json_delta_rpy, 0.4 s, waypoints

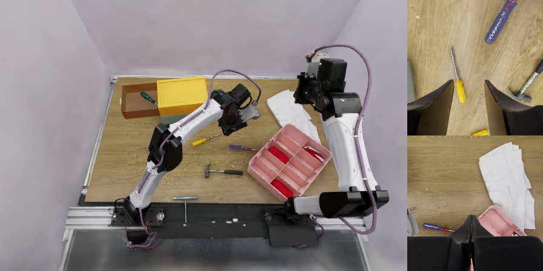R 368 -289 340, 81 3 -58, 4 -100 0, 0. L 342 -62 131, 17 -33 -93, -96 -29 -7, 38. Camera -156 50 961, 49 -1 -87, 0 -100 1

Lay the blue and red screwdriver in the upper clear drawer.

{"right": {"rotation": {"roll": 0.0, "pitch": 0.1, "yaw": 0.0}}, "left": {"position": {"x": -32.6, "y": -76.7, "z": -46.6}, "rotation": {"roll": -1.4, "pitch": 0.3, "yaw": -26.0}, "grip": 0.43}}
